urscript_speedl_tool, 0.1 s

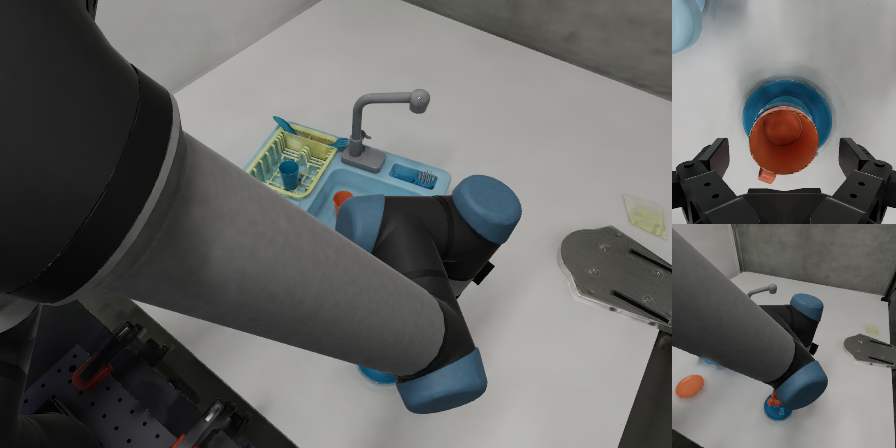R 99 652 272, -23 97 -9, 71 10 -70, 80. Camera 742, 0 81 59, 100 0 0

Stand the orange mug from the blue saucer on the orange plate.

speedl(in_tool([-0.002, -0.002, 0.061, 0.00, 0.00, 0.00]), a=5)
rq_move(14)
